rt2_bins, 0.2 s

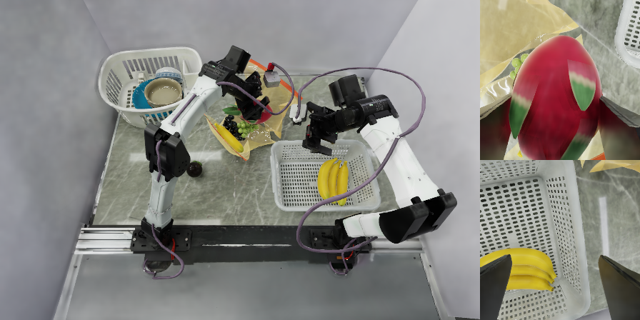R 268 -191 238, 28 45 -85, 96 -16 23, 85. L 403 -16 211, 17 -67 -72, -97 -25 0, 76. Camera -173 44 923, 47 -1 -88, 0 -100 1

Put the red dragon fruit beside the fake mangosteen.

0 131 132 129 124 127 135 6 128 128 128 128 128 128 150
